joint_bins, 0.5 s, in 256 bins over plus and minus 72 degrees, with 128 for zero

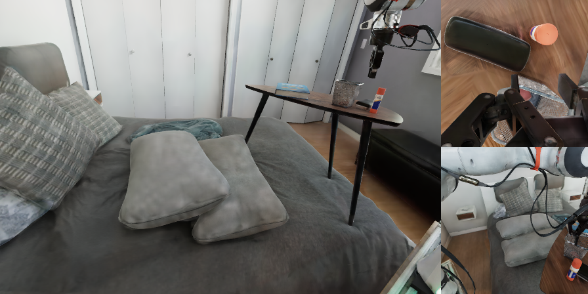R joints -46 24 7 -73 -7 95 -67, 497 -455 121, -8 -4 -100, -49 87 0, 48. Camera 66 637 239, 71 -54 -45, -58 -81 6

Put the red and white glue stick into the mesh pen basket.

124 122 124 120 135 131 137 150
